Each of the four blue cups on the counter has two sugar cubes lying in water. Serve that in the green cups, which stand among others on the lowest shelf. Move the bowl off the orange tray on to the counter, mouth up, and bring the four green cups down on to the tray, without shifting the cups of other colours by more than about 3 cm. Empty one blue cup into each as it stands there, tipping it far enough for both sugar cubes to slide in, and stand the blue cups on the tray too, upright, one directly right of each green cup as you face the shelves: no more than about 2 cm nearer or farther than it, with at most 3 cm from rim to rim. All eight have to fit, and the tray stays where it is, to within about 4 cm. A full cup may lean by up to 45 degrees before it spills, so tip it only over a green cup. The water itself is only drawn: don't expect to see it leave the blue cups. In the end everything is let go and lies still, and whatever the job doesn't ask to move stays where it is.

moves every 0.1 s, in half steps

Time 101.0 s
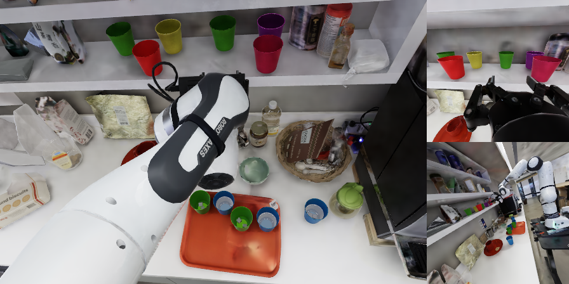C554 R488621392502513599600501498086e449577232

R506508516
R502506513
R500504508
hold
hold
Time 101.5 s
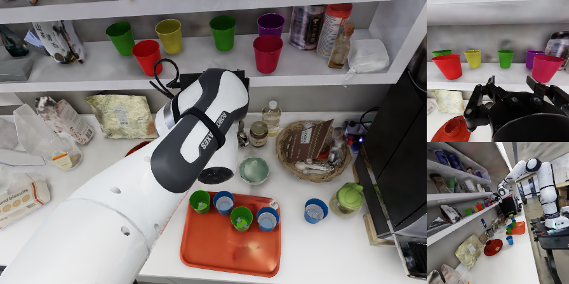C554 R488623395503514599600500497086e450577235

R501498496
R502498494
R502498494
R502498494
R502498494
R502498494
R502498494
R499498496
R499498496
R497498495
R497500495
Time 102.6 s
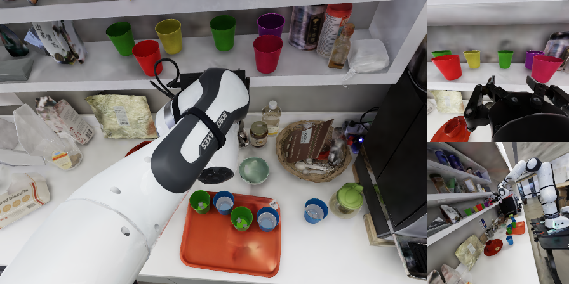C554 R489622395503514599600500497086e450577235

R497500495
R497502497
hold
hold
hold
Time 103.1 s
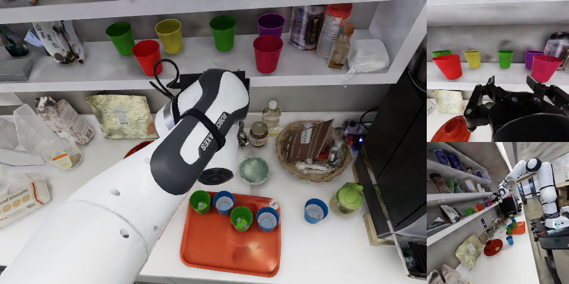C554 R488622394503515599600500497086e450577235

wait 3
R500500521
R502500542
R505500576
R507504610
R512510637
R514516650
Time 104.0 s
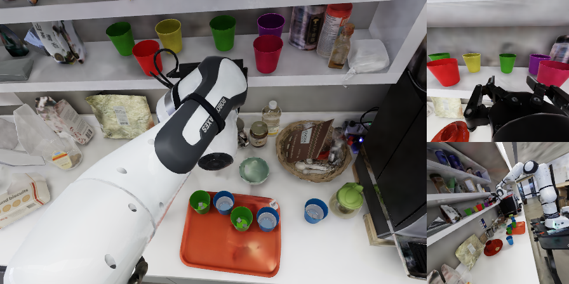C554 R487620402502512599600499498086e451579241

R516520657496504501500
R516520659495504503500
R515518655496504501500
R514516650
R514514629
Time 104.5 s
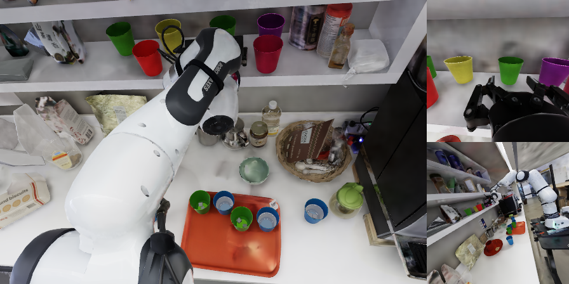C554 R489622427502513599600499498086e454589263

R512512610
R510510578
R508508552
R507508533
R504506522
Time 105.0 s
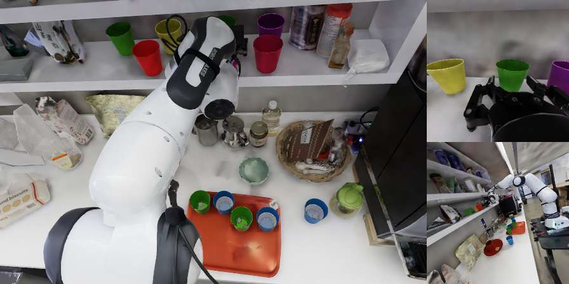C554 R490622436502513599600499498086e455597273

R503508520
R501510517
R499512516
R499510512
R500506506
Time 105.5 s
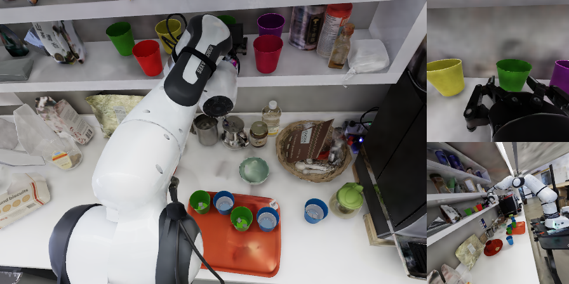C554 R490624438503514599600500497086e455598275

hold
R502498499
R503496497
R501498496
R501500496
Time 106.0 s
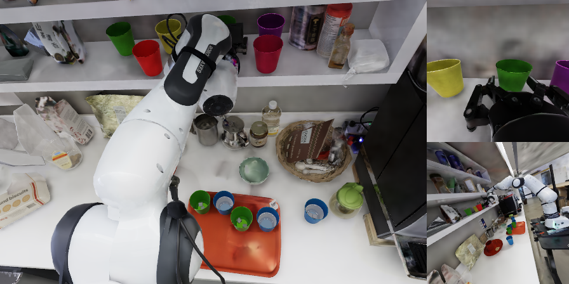C554 R490623439504514599600500496086e455599276

R501500496
hold
R497500497
R497500497
R497500497
R497500497
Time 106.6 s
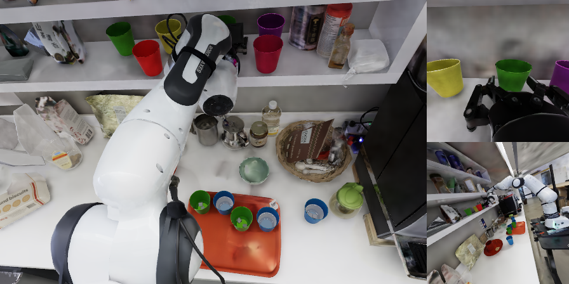C554 R490623439504514599600500496086e455599276

hold
hold
R499500496499500502460
R499500496499500502460
R499500496500500500460
R499500496500498500460
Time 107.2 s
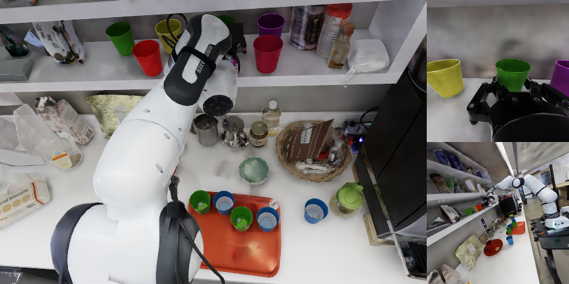C554 R490623439504514599600500496066e455599275

R499500496500498500460
R499500498500498500460
R500500500500498500460
R500500500
hold
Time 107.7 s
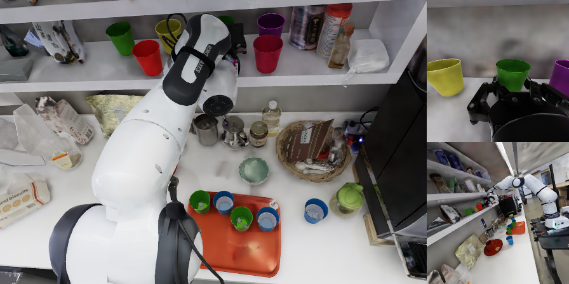C554 R490623438504515599600500496065e455599275

hold
hold
hold
hold
hold
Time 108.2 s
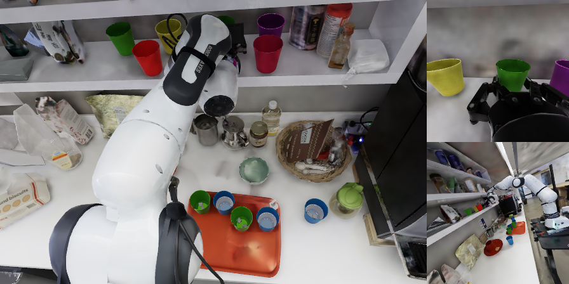C554 R490623438503514599600500497065e455598275

hold
R497492482
R494486463500496500490
R487486430500488500490
R484486399500482500490
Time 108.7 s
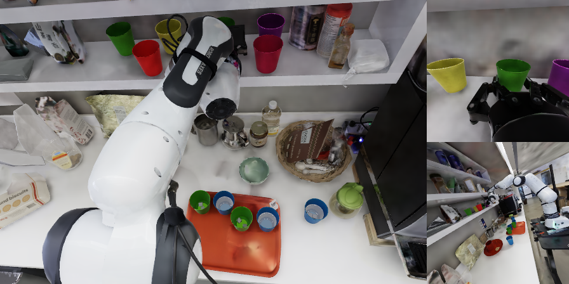C554 R490623434500514599600500500065e455595271

R479490386500478500490
R477494381500478500490
R475502401500484500490
R477510422498490499490
R481508451
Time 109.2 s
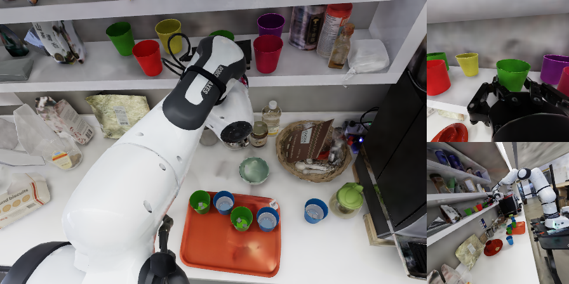C554 R488623418490515598600501510065e455585256

R486502475
R493498490
hold
R501498502501500496522
R503498503501500496522
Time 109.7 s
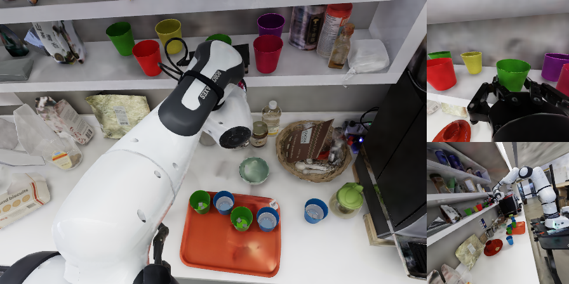C554 R486624415489515598599501511068e454583253

R503498503501500496522
R503498503503500497516
R503496503502500499507
R503496503
R503496503
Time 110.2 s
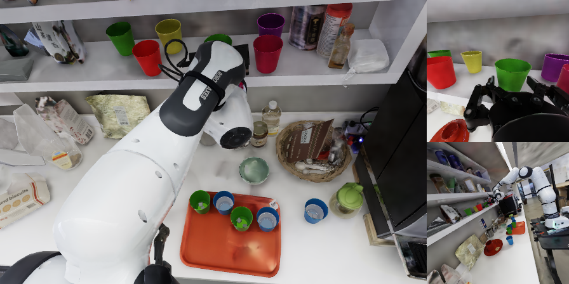C554 R486624415489515598599500511088e454583253

R501496504
R501496504
R501498504
R503498505
R503498503
R503496503494502500500
R502494501486502498500
R502494501473502498500
R502494499463504498500
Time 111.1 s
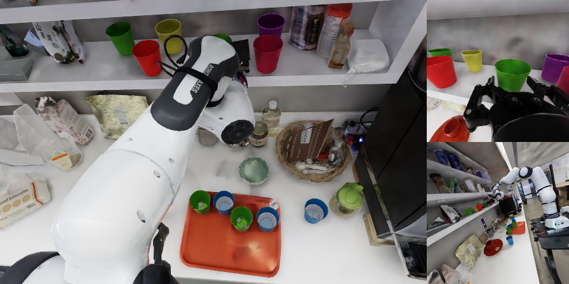C554 R486623415488519597599499513088e454583253

R502492499463504498500
R503490497467506499500
R503492497473508498500
R504494495479508500500
R504494495485508500500
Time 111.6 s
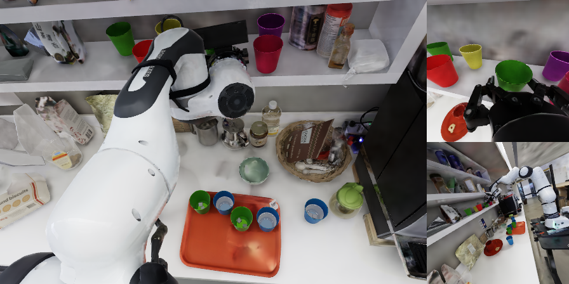C554 R486623415487539591599500514088e453583253

R506494495492508500500
R506492495496506501500
R506492495498506499500
R506492495498506499500
R503494497
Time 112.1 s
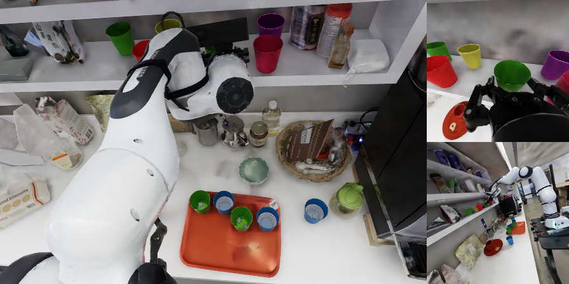C554 R487622415489541591599500512088e453583253

R499496496
hold
hold
R501504496
R501504496
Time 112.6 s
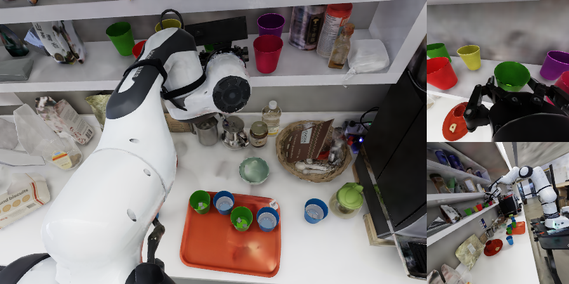C554 R487621415490541591599500511088e452583253

R499504496
hold
hold
hold
hold
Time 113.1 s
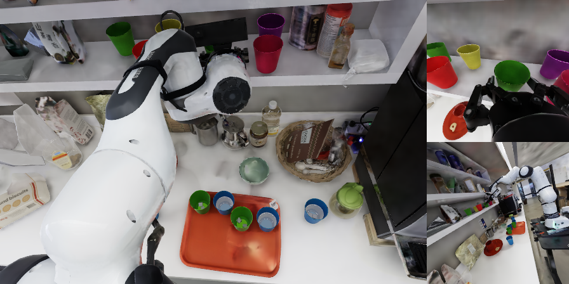C554 R487622415490541591599500511088e452583252

hold
hold
R499500502500500500460
R499500502500500500460
R499500502500500500460
R499500502500500500460
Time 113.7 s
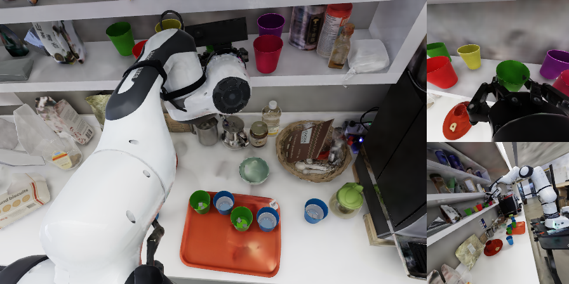C554 R487622414490541591599500510067e452583252

R499500502500500500460
R499500502500500500460
R499500502500500500460
R499500502500500500460
hold
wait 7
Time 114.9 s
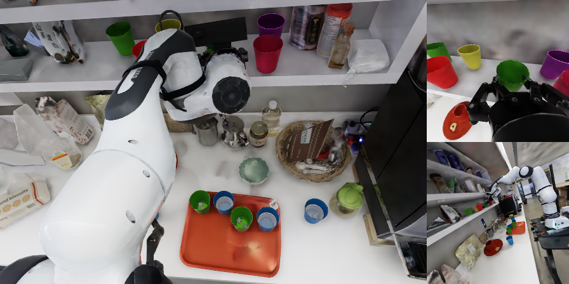C554 R486622415490541591599500511067e452583252

R503484488
R505468474
R510470430
R515476384500498500490
R520488345500494500490
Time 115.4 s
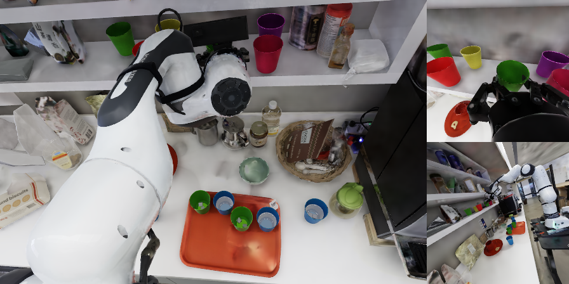C554 R488619408492541591600500509066e451581246

R516494323500488500490
R506496337501484502490
R498498358501484502490
R491498404503486503490
R488500442504488501490
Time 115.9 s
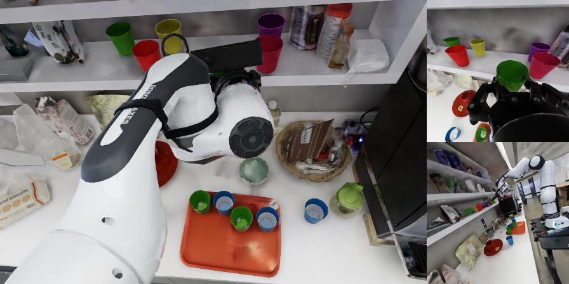C554 R491618385488543590599500513066e449576227

R488500471504492501490
R491498487504492501490
R494496492504494501490
R495494494504494501490
R498492493504494501490
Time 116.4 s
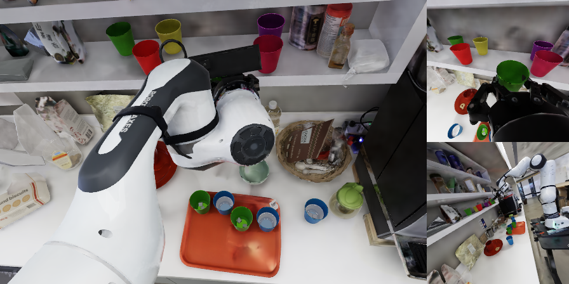C554 R490619384486543589599500515066e448576225

R500492494
R502494494
R501496496
hold
hold
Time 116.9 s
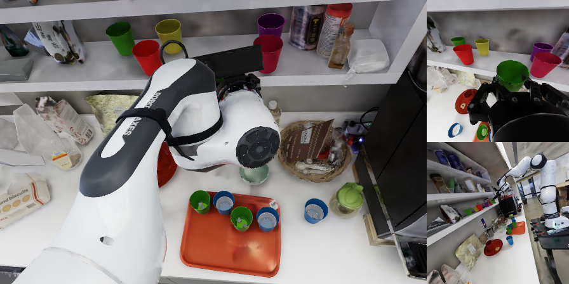C554 R490618383484541590598500517066e448576224

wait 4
R493520490500496500490
R485540479500492500490
R474574455500482500490
R465598435501476498490
R456620416501470498490
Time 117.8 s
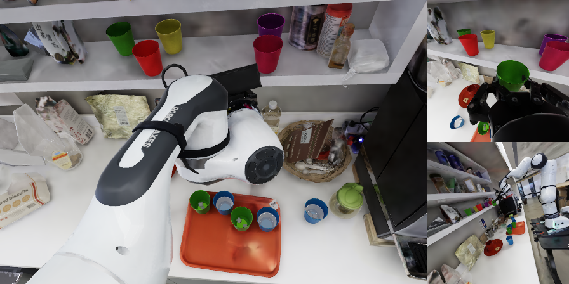C554 R486629377476542588596500527066e448576222

R449632404502466499490
R443638398502464501490
R441640395502464501490
R441640395502464501490
R443640398502464499490
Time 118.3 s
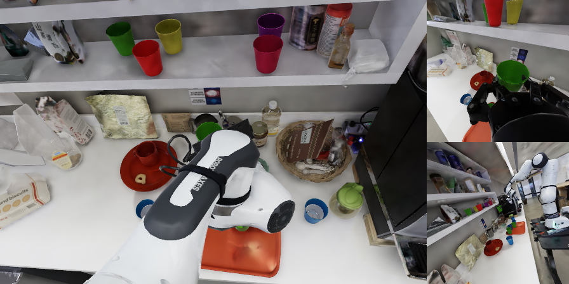C554 R475657359455541579587501549066e450576219

R444640400502466499490
R447642403501466498490
R448648408498464499490
R452654409498462499490
R454660407497460497490
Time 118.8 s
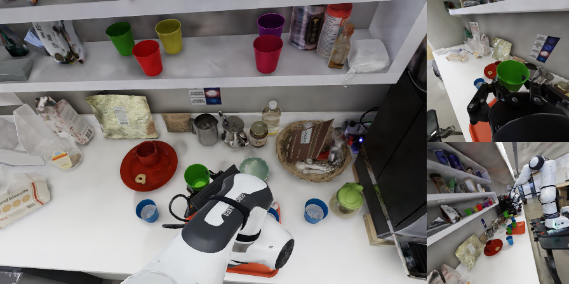C554 R463681340438539568574500567066e453576223

R457666406495460496490
R456668408495460496490
R458668408495460496490
R468664424494466498490
R477662437494472498490
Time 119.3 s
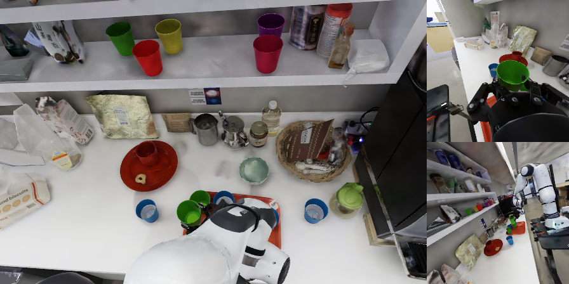C554 R454706325426539555559498581066e459580240

R491654460494480498490
R502648480494486498490
R509640496496492499490
R509638505496494499490
R508622507496496501490
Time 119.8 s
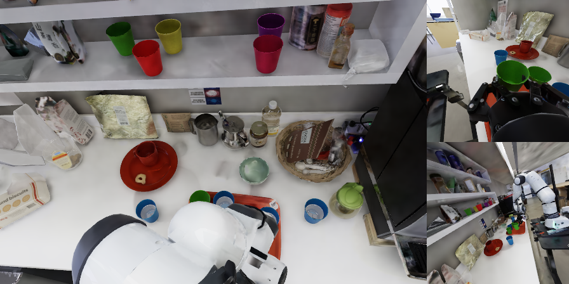C554 R452731319423540549553499585066e467592262

R507608506
R506586508
R507568506
R505546506
R505532506
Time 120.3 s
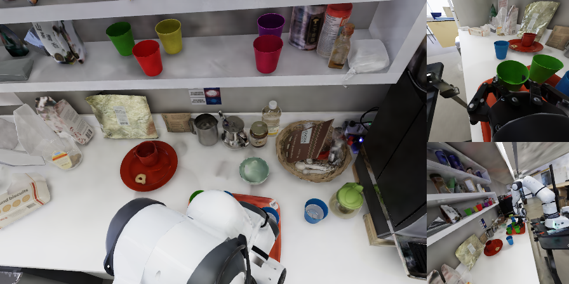C554 R452742319422540548552500585066e471601272

R503522505
R503518503
R501516502
R502516501
R502516501
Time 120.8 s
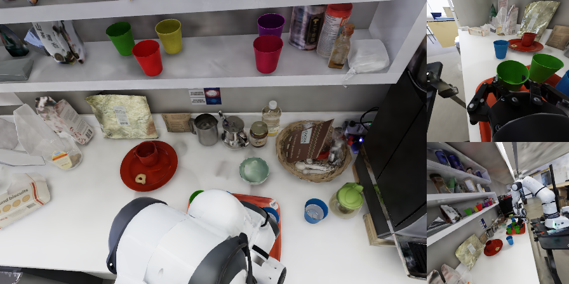C554 R452743320422540548552500585066e471602273

R502514499
R502510499
R502506499
hold
hold
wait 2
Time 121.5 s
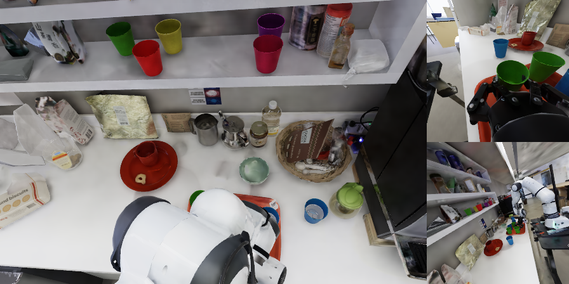C554 R453744320422540548552500585066e472603274

R499502498499498498515
R501502498499498498515
R501502498499498498515
R499500498498498499510
R497496497
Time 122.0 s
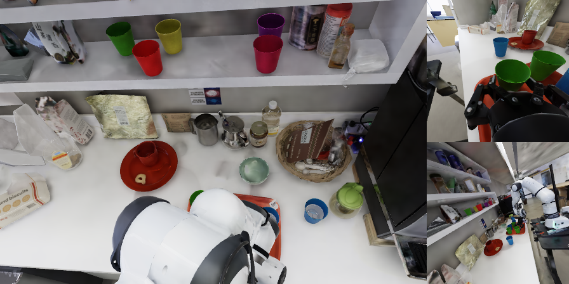C554 R453745320422541547552500586081e472603274

R497496497
R497496497
R498496499
R498496499
R499496502
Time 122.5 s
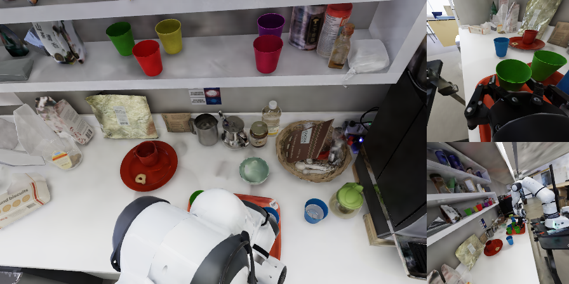C554 R453745320422541546551500586081e472603274

R499496502
R515482492
R530468482
R558438467
R579412457
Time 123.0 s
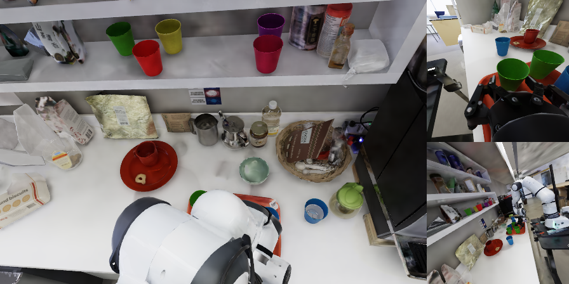C554 R457743317421543544549502587081e471601271

R528390483502504494505
R464378510498504491505
R388396540494500486505
R342424556489496480500
R322468567490496478500
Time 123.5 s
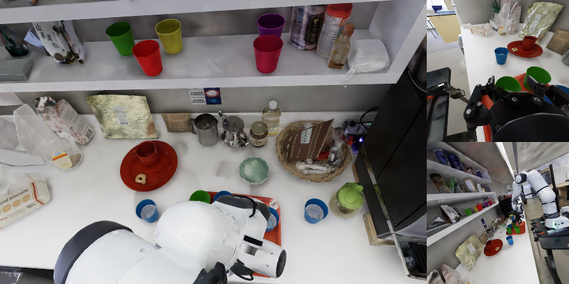C554 R448727323424549542548501588087e462588258

R322504567490498478500
R351540554491500481500
R380564548492502485500
R420566537495504490500
R450566535496506493500
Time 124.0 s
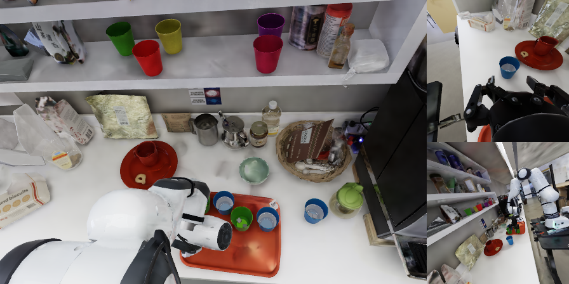C554 R421731332428559536545500589087e449586259

R479554527497506495500
R496540520
R502528513
R505518510
R504514509
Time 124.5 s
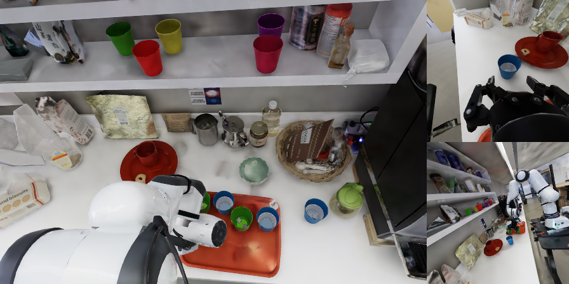C554 R419735335429561537547502588087e448589264

R503512505
R499510502
R498508499
R498504499
hold
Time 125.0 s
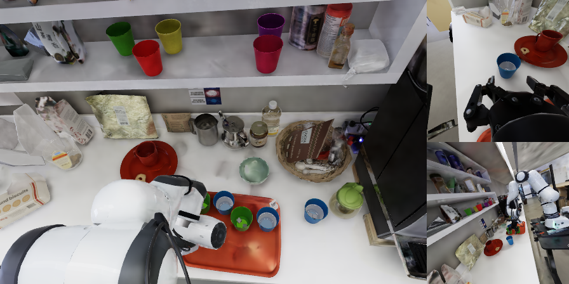C554 R419737335430561538548500588087e448590265

hold
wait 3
R483508509
R463520520
R438536532
R420550539
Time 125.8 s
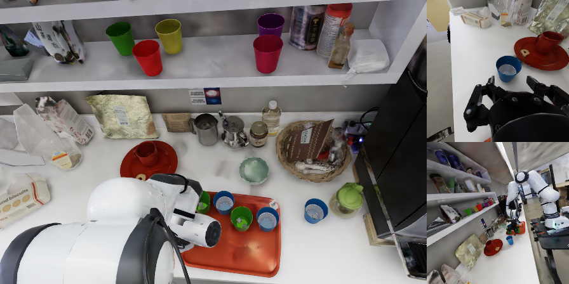C554 R416737337430560539548500588087e446591267

R424554538
R433552537
R461538526
R484524518
R499512512
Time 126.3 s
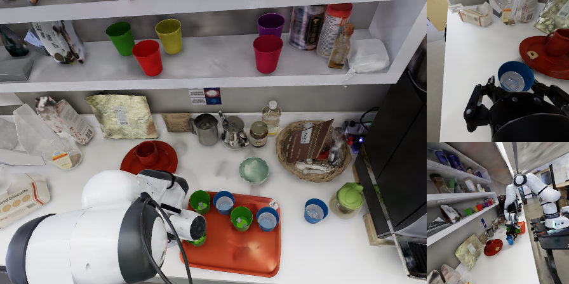C554 R404745342430561537547501588087e441597274

R504504507
R505500506
R504498501
hold
hold
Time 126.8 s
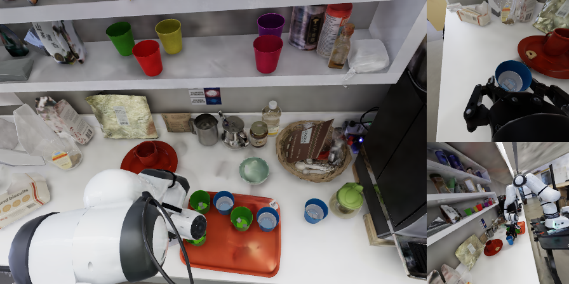C554 R404745344430561538548500588087e442598275

hold
R497500497
R497500497
hold
hold
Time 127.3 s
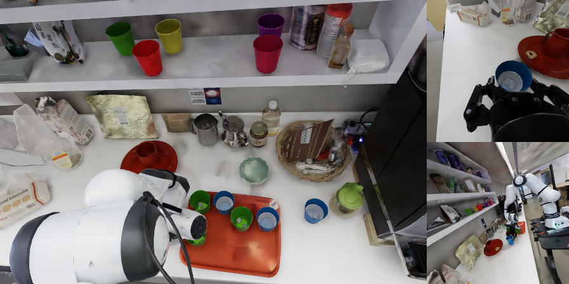C554 R404745343430561538548500588087e442598275

hold
hold
R501500498500500500460
R501498498500500500460
R501498498500500500460
R501498498499500502460
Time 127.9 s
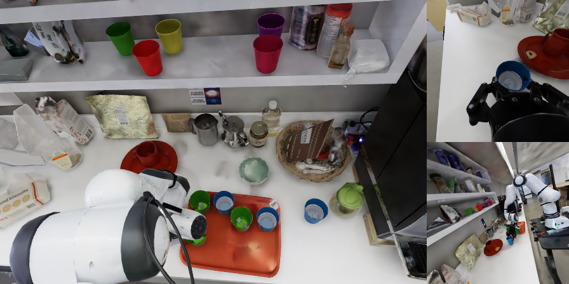C554 R404745344430561538548500588069e442598275

R499500498500498500460
R499500498500498500460
R499478498500498500460
R499458498
R499418498
R499380498
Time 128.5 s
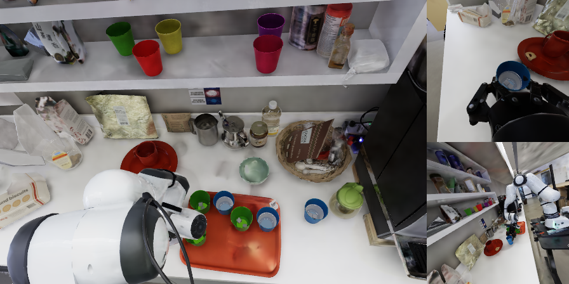C554 R404743344430561538547500588068e442596273

R504348495
R509328492
R544346478498504501490
R578372462498508501490
R617416451498510501490
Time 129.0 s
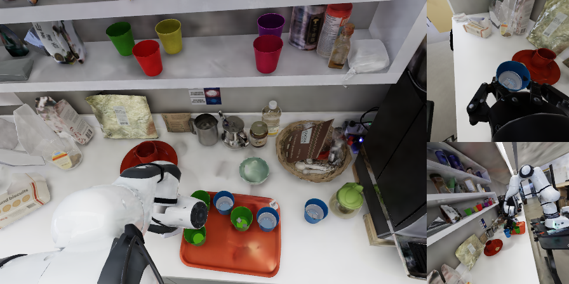C554 R408722344430561538547499589068e444585256

R643452446498512501490
R648472443496510505490
R643480446498510508490
R639480451498508508490
R636480455500508506490
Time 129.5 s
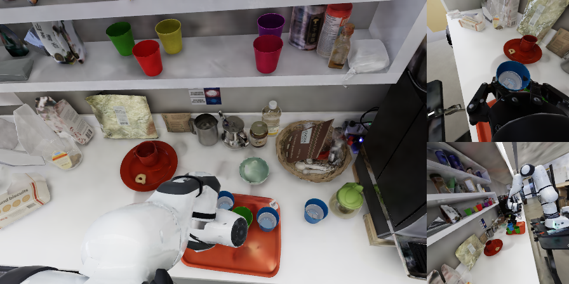C554 R437720335434563542553500585068e452581248

R636478457503506505490
R636478457503506505490
R628478461503506505490
R620480467503504505490
R596482478
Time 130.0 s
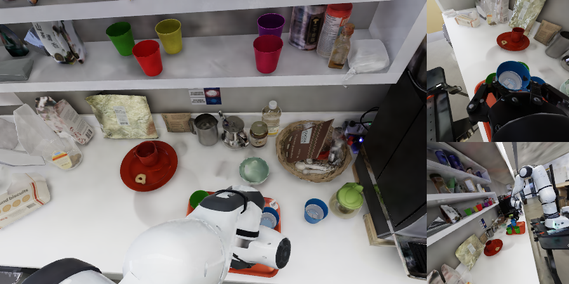C554 R465719325437562546559500581068e459581245

R575486487501500504490
R543492496
R520494502
R507494506
R503492505
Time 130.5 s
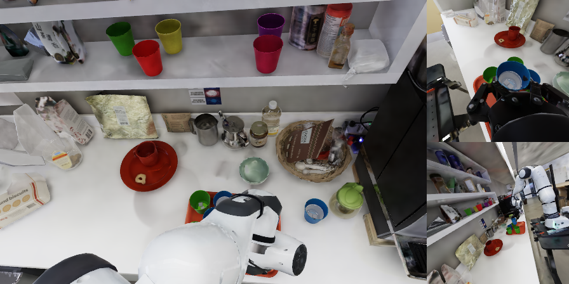C554 R472719324437562547560500580068e462582245

R503490505
R503492505
R503494503
hold
hold
